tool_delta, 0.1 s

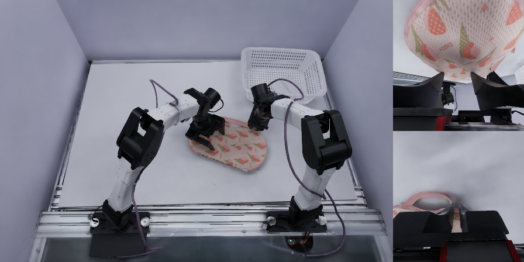R 235 924 542, 2 93 38, 93 12 -34, 13. L 75 897 468, 23 97 -4, 53 -9 84, 75. Camera 954, 0 87 49, 100 0 0

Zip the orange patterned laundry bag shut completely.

R499551494479508516487 L517484520508507497501
